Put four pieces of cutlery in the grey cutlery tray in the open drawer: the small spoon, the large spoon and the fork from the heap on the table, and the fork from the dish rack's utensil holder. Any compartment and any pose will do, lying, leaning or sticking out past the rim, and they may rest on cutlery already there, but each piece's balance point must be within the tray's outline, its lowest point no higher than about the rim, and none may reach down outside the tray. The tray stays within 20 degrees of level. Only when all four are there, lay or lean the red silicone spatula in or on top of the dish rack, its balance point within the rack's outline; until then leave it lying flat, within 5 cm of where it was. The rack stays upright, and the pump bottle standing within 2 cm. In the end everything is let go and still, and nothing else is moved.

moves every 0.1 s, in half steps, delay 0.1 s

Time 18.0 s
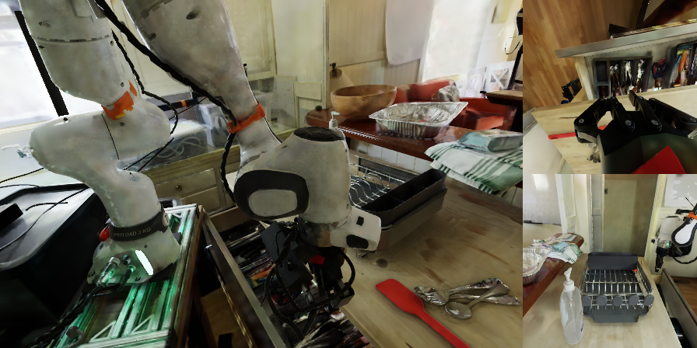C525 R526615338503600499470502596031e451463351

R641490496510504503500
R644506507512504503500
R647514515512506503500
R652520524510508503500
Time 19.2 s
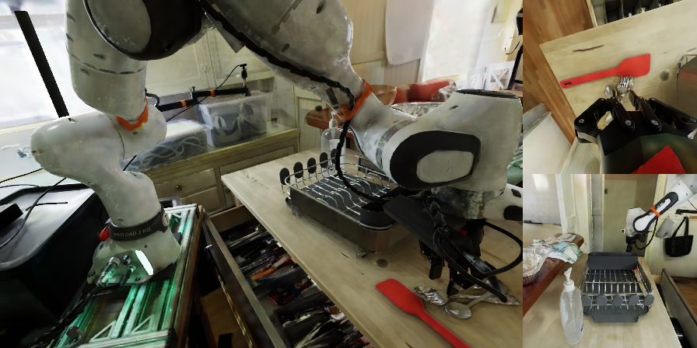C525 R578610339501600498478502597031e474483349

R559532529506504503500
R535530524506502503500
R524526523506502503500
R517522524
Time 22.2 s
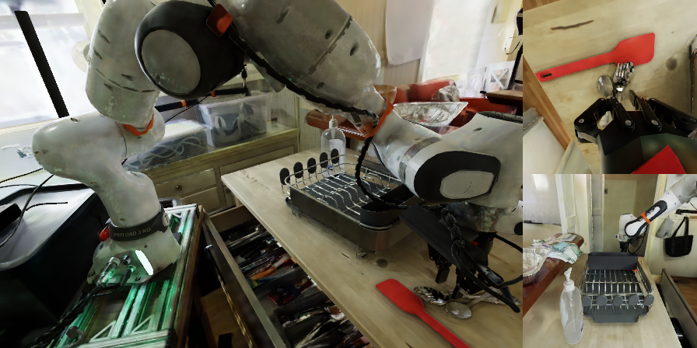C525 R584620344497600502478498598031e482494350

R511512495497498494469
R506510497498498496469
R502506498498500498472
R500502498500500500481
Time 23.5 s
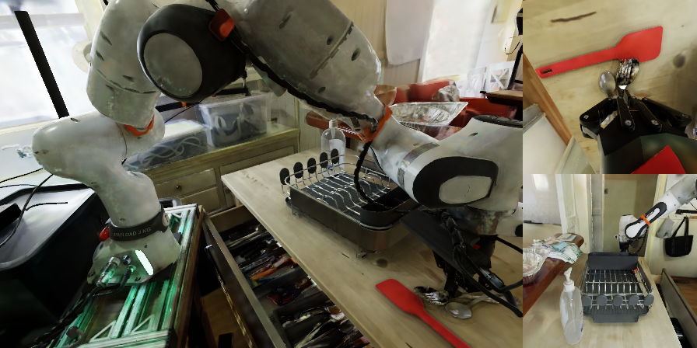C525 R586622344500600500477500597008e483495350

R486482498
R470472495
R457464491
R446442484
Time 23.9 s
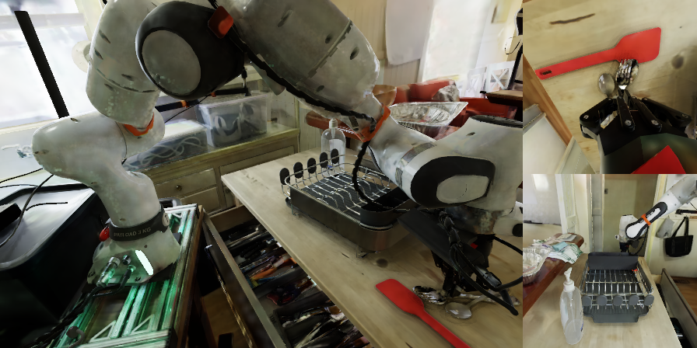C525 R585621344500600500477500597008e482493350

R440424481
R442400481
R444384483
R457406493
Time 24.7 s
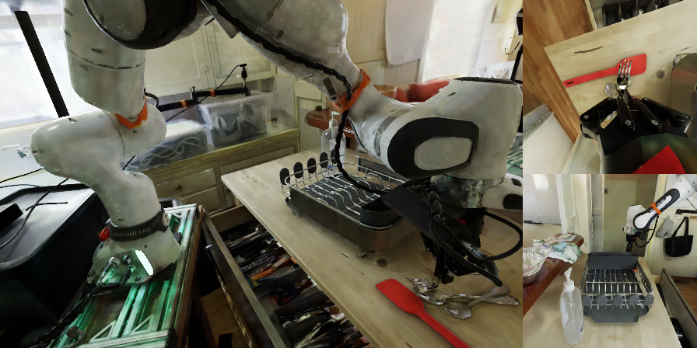C525 R575606340502600498479503598008e472479350

R488482503506496505492
R490480501504496502492
R494482499
R496488500
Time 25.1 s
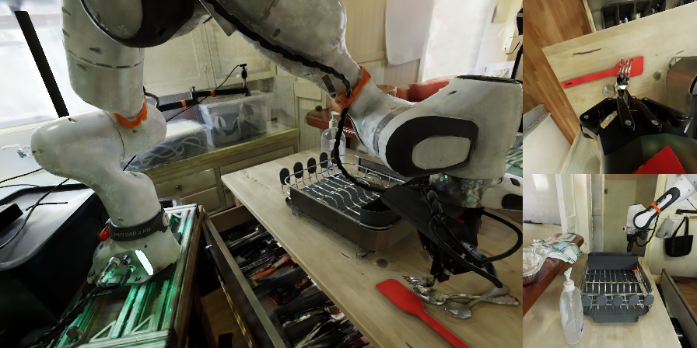C525 R574605340500600500478500598008e471479350

R496496502
hold
R500504502
R502504500
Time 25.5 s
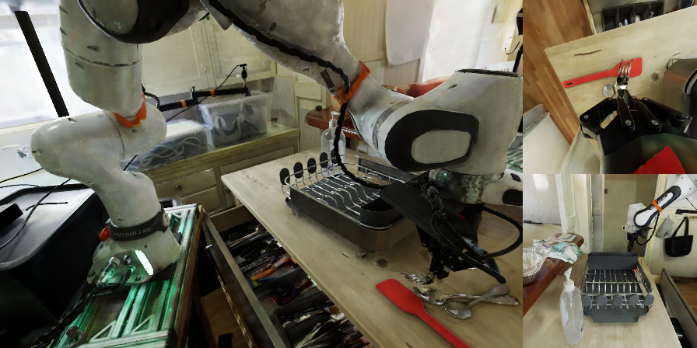C525 R573604340500600500477500597008e470478351

R504502498
R504502498
R504502498
R504502498
R504502498
R504502498
R455502485500498504492
R405502471499496508492
R360500460499492512492
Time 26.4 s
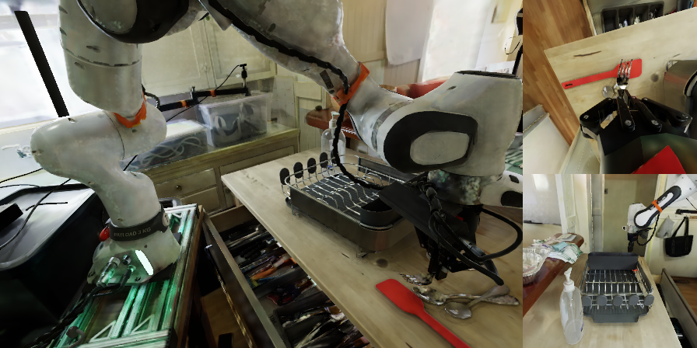C525 R571605340499600500477500597008e469477350

R334494455497492512492
R324488455495490509492
R323486461495490507492
R327490466493490507492
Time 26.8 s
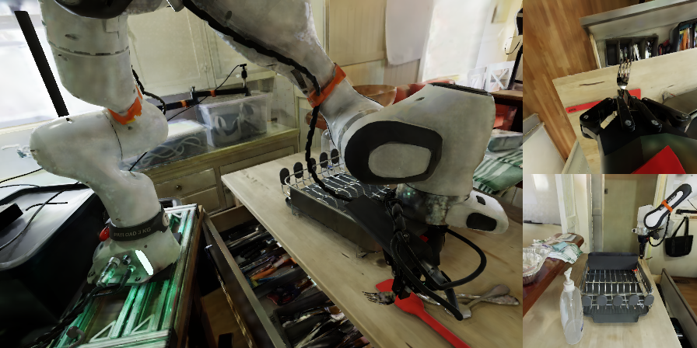C525 R550606332490600500473498596008e461470350

R331494468493490507492
R346498472493490507492
R360500474493490505492
R372506477493490505492
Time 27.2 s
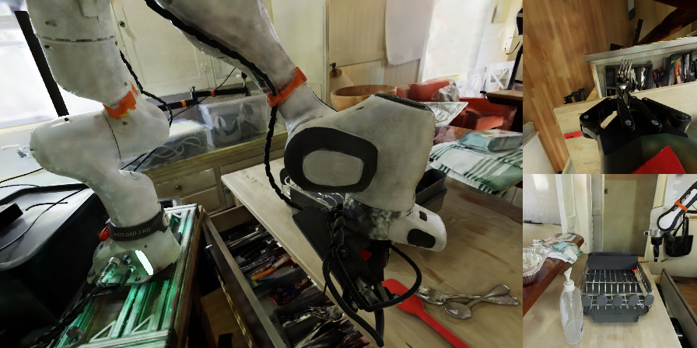C525 R525607327484599498469497595008e451462354

R380512478494490503492
R387530483491488505492
R391546487489486507492
R422572511491484505492
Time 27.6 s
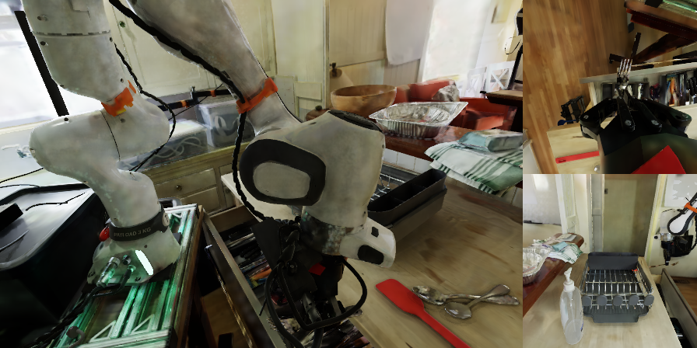C525 R507610325478598495466497594008e446459357

R452590531492484503492
R502594557496486496492
R540592575499488492492
R569580582504490484492
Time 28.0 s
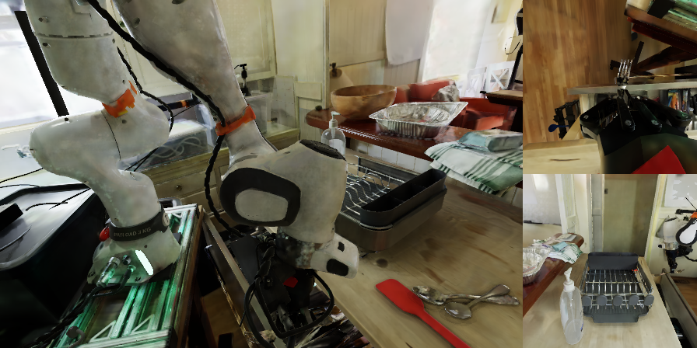C525 R498621329476597491458498591008e449461354

R585568584507492479492
R590556579512494469492
R588552575517494462492
R561558563521498454492
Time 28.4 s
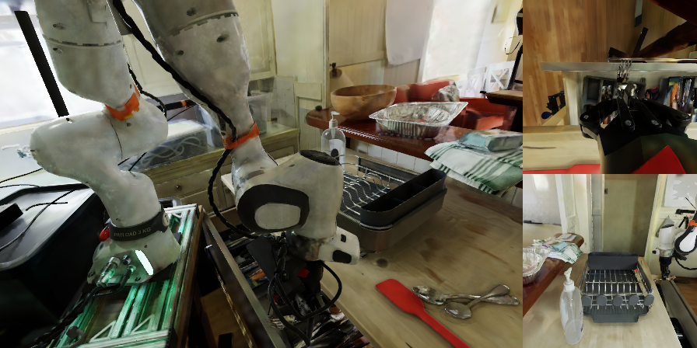C525 R508630343487599495453498588008e457467351

R534566554526500451492
R505580541523506460492
R488588535517510472492
R491592529510512485492
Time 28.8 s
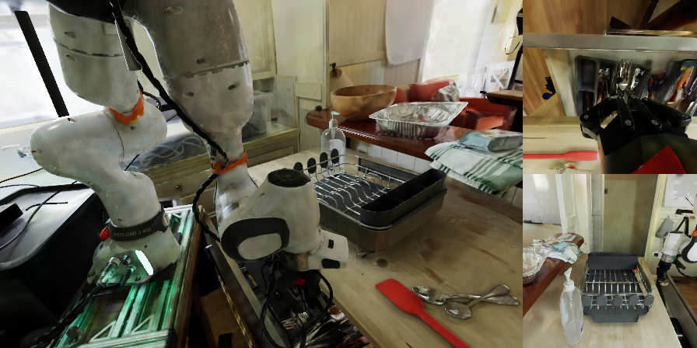C525 R513638349509599505453500588008e465474348

R497592528505512493492
R507588523500514498492
R514586516498514500492
R517580510498514502492
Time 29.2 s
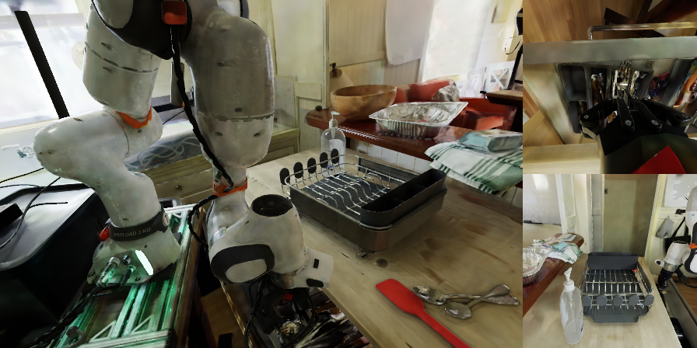C525 R510650352512599507459499591008e477485351

R515574508498514502492
R516554504498510500492
R514534500498508498492
R514520500498504496514
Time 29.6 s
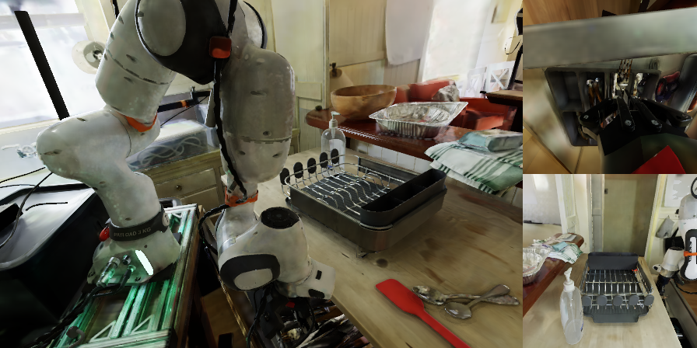C525 R510659354509599505463499593008e484493355

R512510499500504496514
R512506499500504496514
R510506501500504496505
R508506501
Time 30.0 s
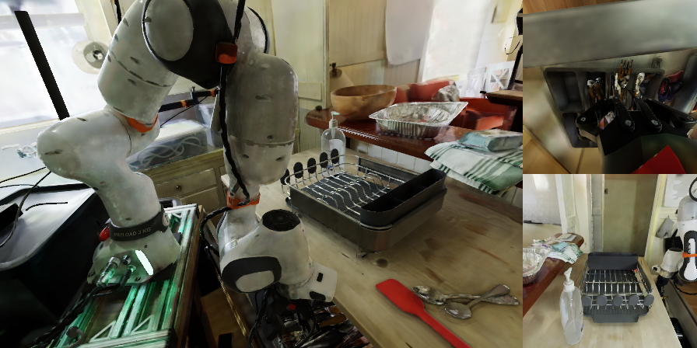C525 R511660353510599505465499594022e485494356

R504508502
R502506504
R500504502
hold
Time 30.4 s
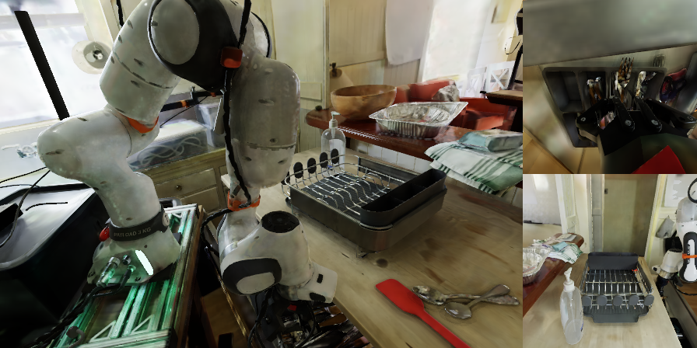C525 R512661353511599505466500594022e486495356

hold
hold
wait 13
R494462485500498500500
R487428470502496498500
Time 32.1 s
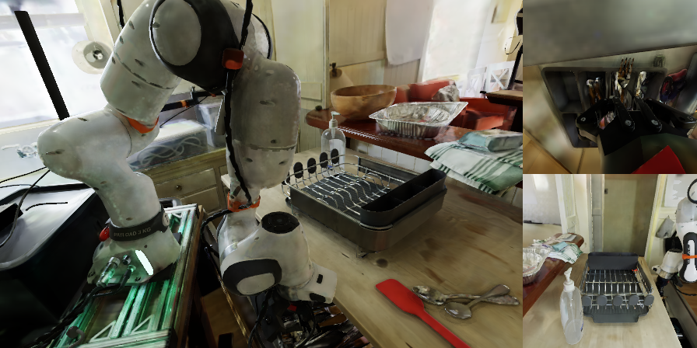C525 R512661353511599505465500594022e485495355

R491388453502496500540
R491358437502496502540
R506348434499496506540
R504374444497496506540
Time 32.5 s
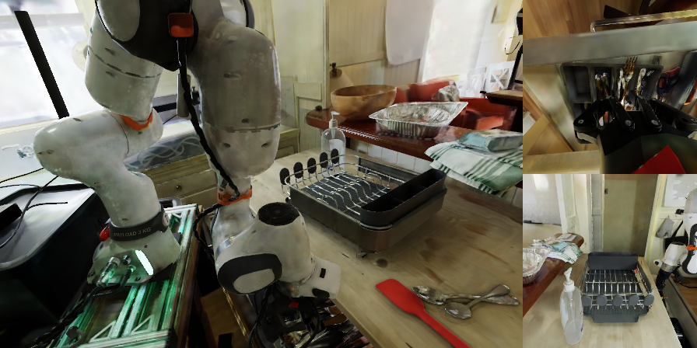C525 R514649348513599507463498593038e475485348

R512376445495494507540
R501416470497492508533
R527416475499492510525
R548410471499492512516
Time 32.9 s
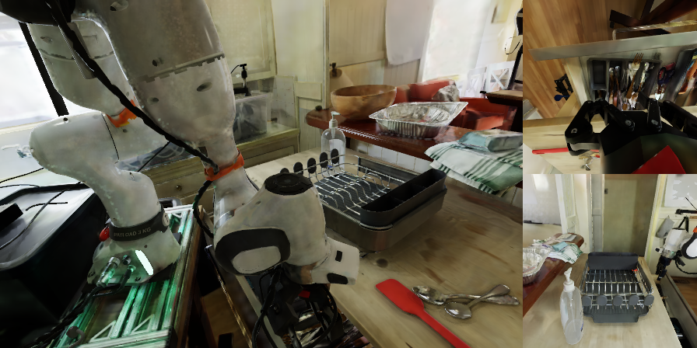C525 R518631339513599505463500593073e455472339

R580412471499494512507
R606416468499494512500
R615436479499496512500
R620456490501496510500
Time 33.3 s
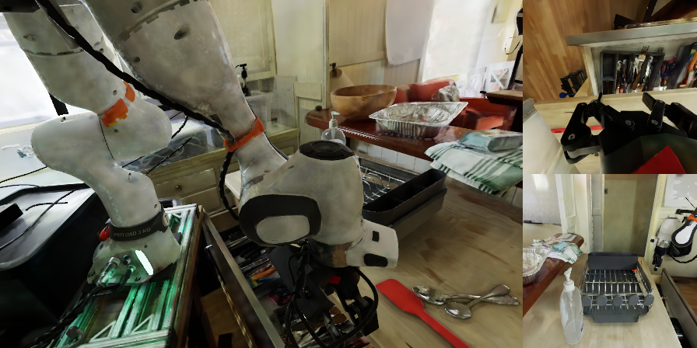C525 R530619333509600502462501593084e449468340

R621474500503498510500
R624490508505500511500
R632502511507502511500
R638508512507504511500
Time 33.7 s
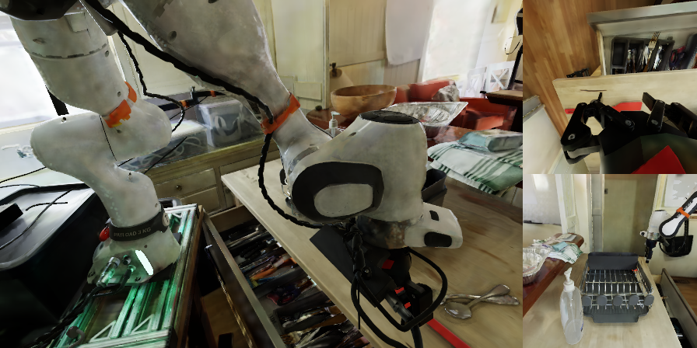C525 R547611329506600499462504592084e454471340

R644512511507504511500
R645516513507506511500
R631518515507506511500
R617520516507504511500
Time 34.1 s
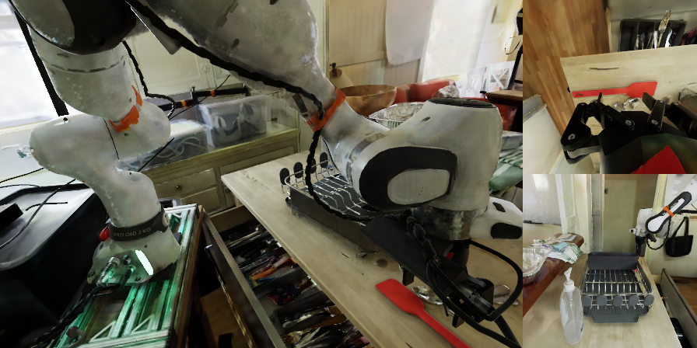C525 R566610328504600497463504593084e464479339

R579520517507504509500
R548520518509502507500
R524518519509502507500
R510514519509502507500
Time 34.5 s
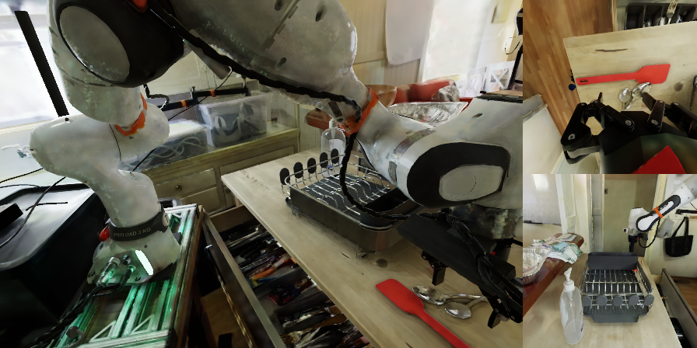C525 R577611327502600497464504593084e471487339

R505510523507500507500
R505508527507500505500
R505506525506498505500
R504506517504498502500
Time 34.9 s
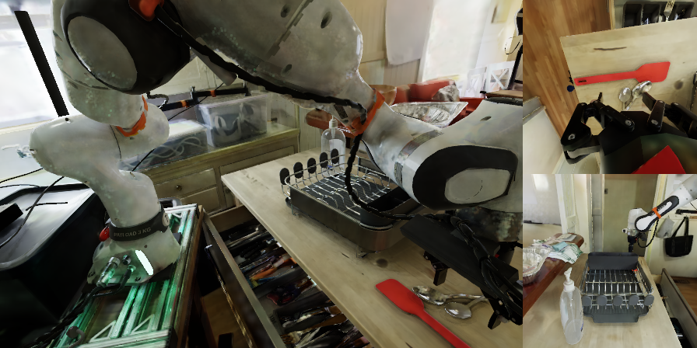C525 R578612329501600499466501594084e472488339

R501504506
hold
R497500494
R496498496
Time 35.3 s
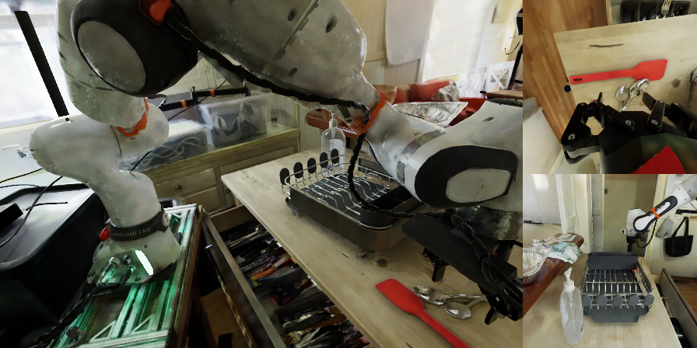C525 R578612330500600500465500594084e473489339

hold
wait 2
R482514484
R464532466502502500500
R460536463
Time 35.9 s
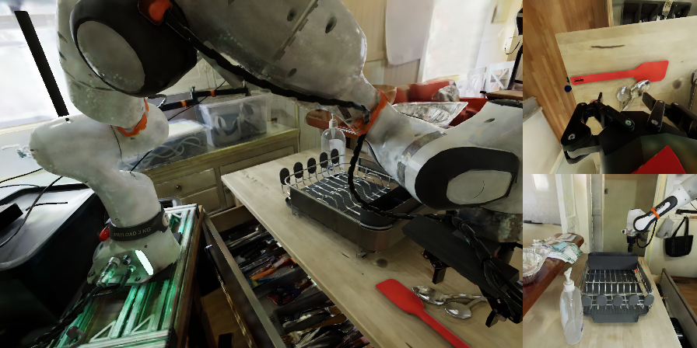C525 R577613329499600500465500594084e473489339

R461552467
R472562477
R485558490501500494500
R494550499501500494500
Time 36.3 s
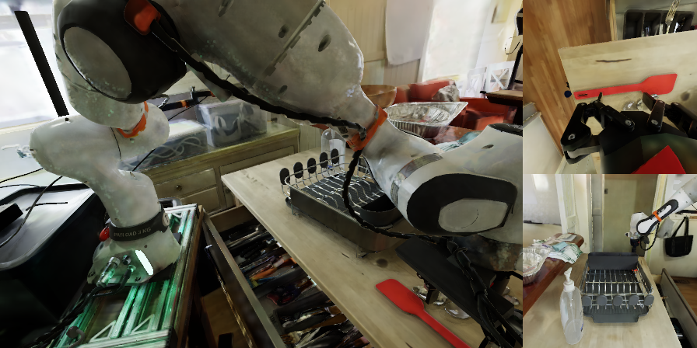C525 R572620323497600501466498594084e472491336

R500530502499500494500
R504516502497500494500
R509506525497498494500
R510502550497498494500
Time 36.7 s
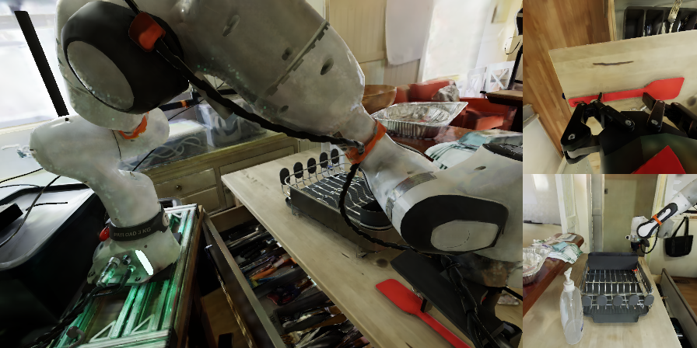C525 R571624323497600502467497594084e473493336

R512502572497500494500
R510502586496500496500
R505498565494502495500
R500496538494504495500
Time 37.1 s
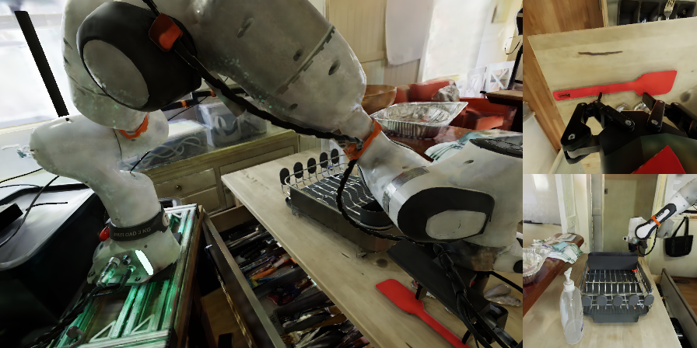C525 R573625333497600503465496594084e475493338

R512494499495504491500
R524492471498504486500
R537492474498504484469
R546492487500502482469
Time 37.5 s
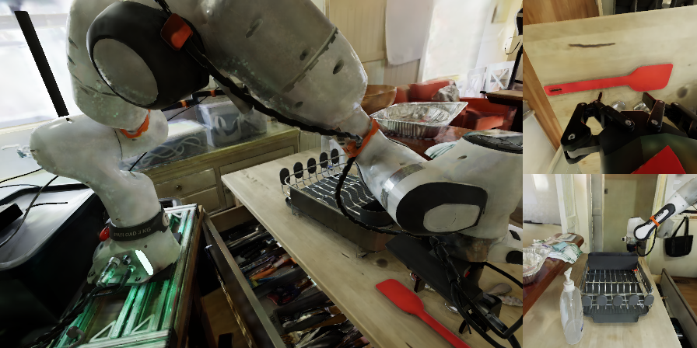C525 R575625335499600503465497594083e476493339

R552496502502502486472
R557502513501500490482
R547506513501500492491
R535508514501500494500
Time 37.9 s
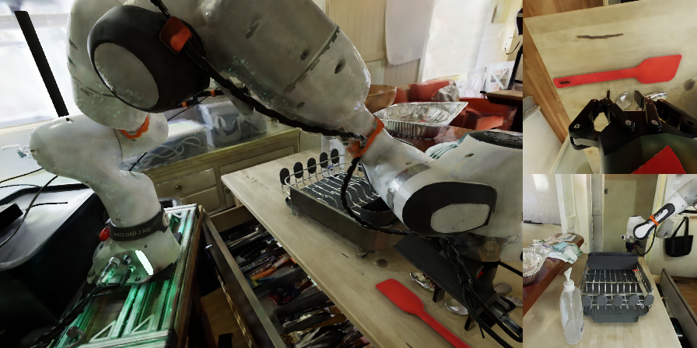C525 R580623333504600502466499594054e476494339

R523508509
R516506504
R512504501500500496460
R510504503500500498460
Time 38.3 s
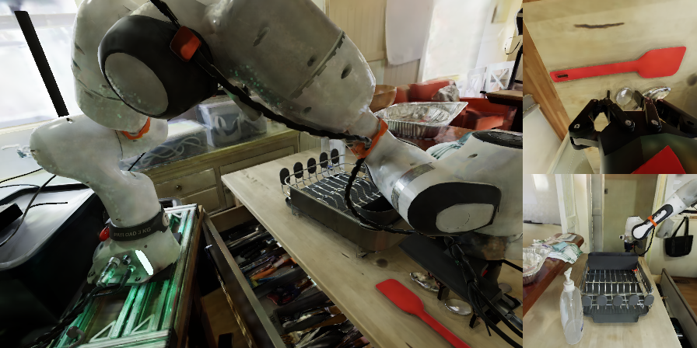C525 R583624334505600503466499594052e478496339

R508504503500500498460
R508502503500500498460
R506502503500500498468
R504502502500500498468
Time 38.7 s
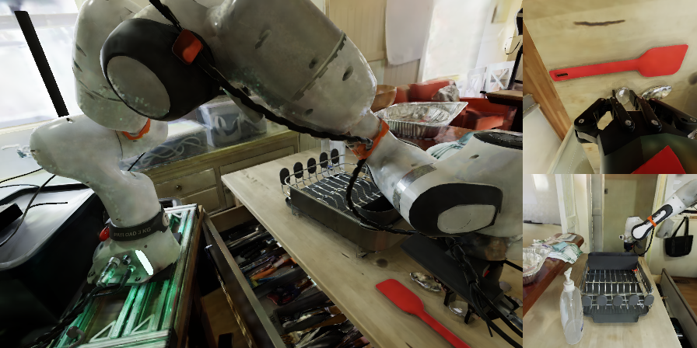C525 R583624335505600503466499594031e478496339

R502502502500500498469
hold
hold
hold
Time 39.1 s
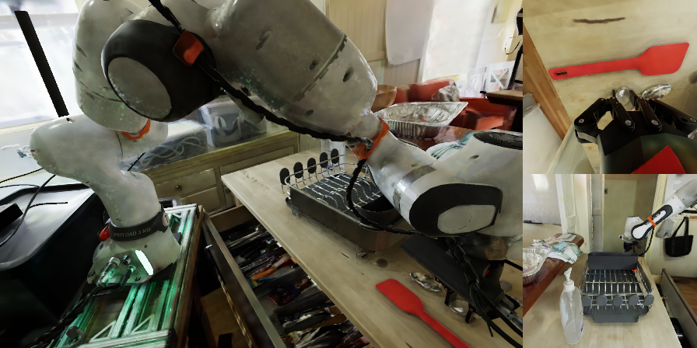C525 R584624335506600503466499594031e478497339

hold
R494478497
R491456495
R481430488
R470408480
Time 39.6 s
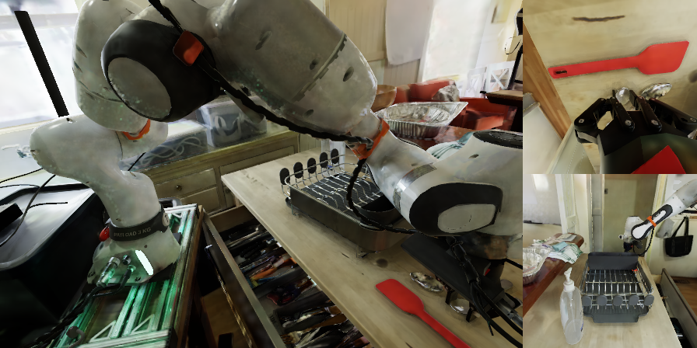C525 R585623335507600503466499594031e478496339

R451394474
R433388472
R434416482499500508490
R440444493499498508490
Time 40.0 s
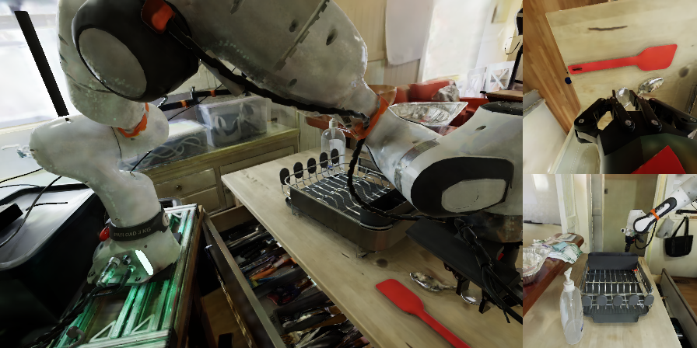C525 R584611331510599503467501594031e473490339

R451470502501498508490
R459484509501498508490
R465486508503498508490
R469484504501498508490
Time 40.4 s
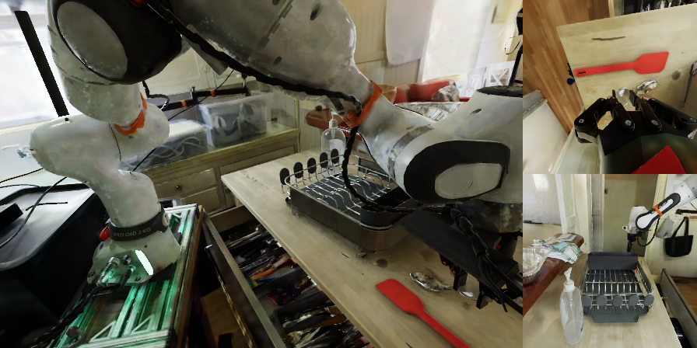C525 R581608330509600502467501594031e470485339

R474482501501500506490
R482484498
R488490499
R494496499
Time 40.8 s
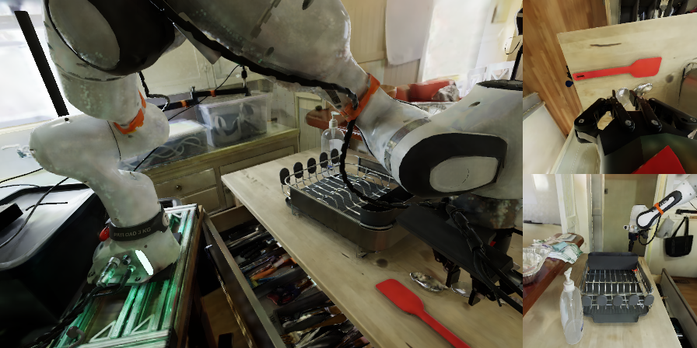C525 R578605331507600503466499594031e469483340

hold
R504504502
R504504500
R506504501
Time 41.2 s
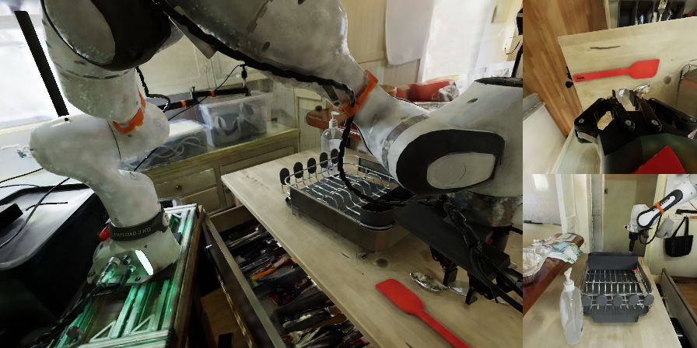C525 R577605331506600503466499594031e468482340

R506504501
R506504501
R506504499
R506504499
R506504501
R455502485498502504490
R403502471495504509490
R354500455494506513490
R323492447490506515490
R311484446488506515490
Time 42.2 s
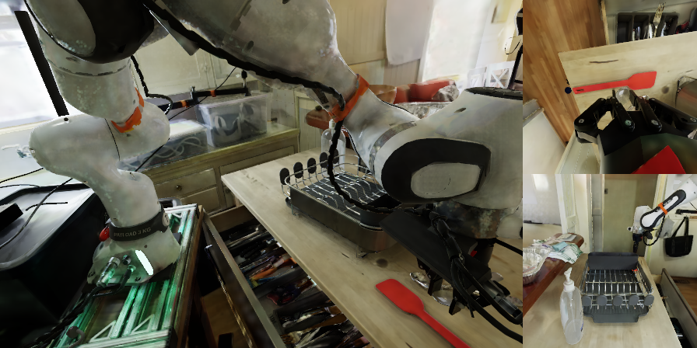C525 R566607327501600503468498595031e464479340

R309482450488506513490
R310484456488506513490
R312488458488506513490
R327492462486506513490
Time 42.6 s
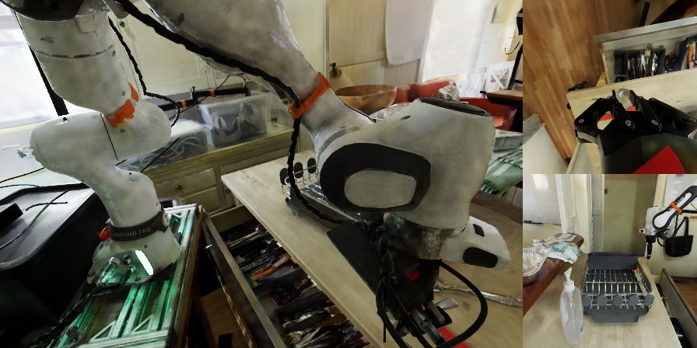C525 R540608319491600500472497596031e454469342

R343496468489504511490
R354504473489504511490
R360512476489502511490
R377538488486500513490
